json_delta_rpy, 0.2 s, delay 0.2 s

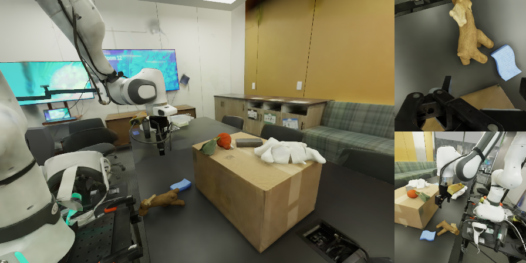R 368 242 304, -1 2 -100, 22 98 2, 86. Camera 281 -444 596, 34 89 -30, 92 -37 -7

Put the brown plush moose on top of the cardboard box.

{"arm": {"position": {"x": -2.6, "y": 1.3, "z": -25.1}}}
